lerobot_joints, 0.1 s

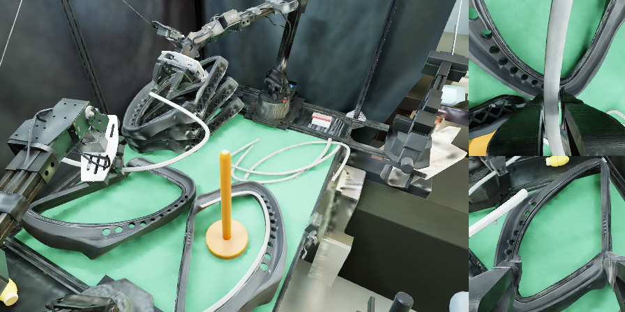R joints -28 -11 19 48 23 -46, 165 -10 307, 15 90 -41, 97 -20 -10, 59. L joints 23 -31 28 5 73 -98, 114 226 241, 20 -27 -94, 46 -82 33, 11. Camera -335 523 723, 34 -65 -68, -89 -47 1
{"right_j1.pos": -28.3, "right_j2.pos": -11.5, "right_j3.pos": 19.4, "right_j4.pos": 47.8, "right_j5.pos": 23.0, "right_j6.pos": -45.7, "right_grip.pos": 78, "left_j1.pos": 23.2, "left_j2.pos": -30.8, "left_j3.pos": 27.8, "left_j4.pos": 4.9, "left_j5.pos": 73.4, "left_j6.pos": -98.1, "left_grip.pos": 15}

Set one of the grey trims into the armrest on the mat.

{"right_j1.pos": -29.0, "right_j2.pos": -11.3, "right_j3.pos": 19.4, "right_j4.pos": 47.8, "right_j5.pos": 23.1, "right_j6.pos": -45.1, "right_grip.pos": 79, "left_j1.pos": 26.2, "left_j2.pos": -27.6, "left_j3.pos": 30.3, "left_j4.pos": 4.9, "left_j5.pos": 75.2, "left_j6.pos": -98.3, "left_grip.pos": 0}
